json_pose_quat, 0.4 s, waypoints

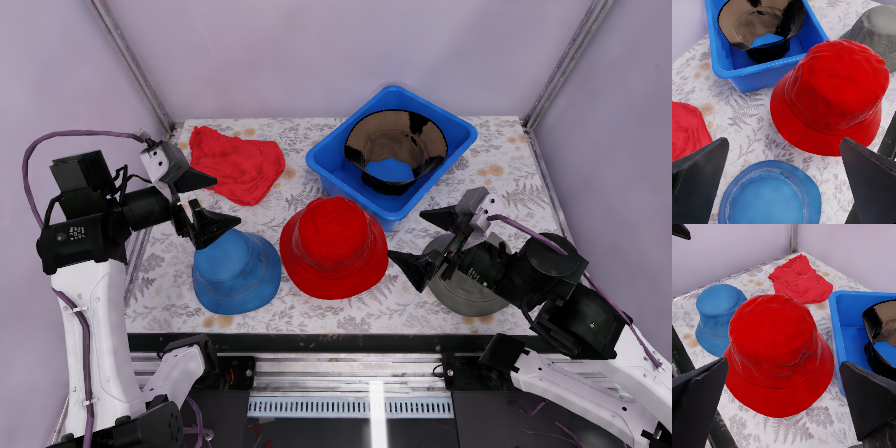R 164 -99 342, 63 78 -5, 78 -63 0, 91. L 231 220 347, 54 -80 -25, -83 -55 -3, 92. Camera -123 12 859, 51 2 -86, 0 -100 -2
{"right": {"position": [0.164, -0.099, 0.342], "rotation": [0.298, -0.655, -0.311, -0.621], "gripper": 0.091}, "left": {"position": [0.231, 0.220, 0.347], "rotation": [0.280, 0.690, -0.383, 0.546], "gripper": 0.092}}

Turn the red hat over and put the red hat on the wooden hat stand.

{"right": {"rotation": [0.295, -0.654, -0.312, -0.623], "gripper": 0.092}, "left": {"position": [0.235, 0.219, 0.344], "rotation": [0.303, 0.685, -0.372, 0.549]}}
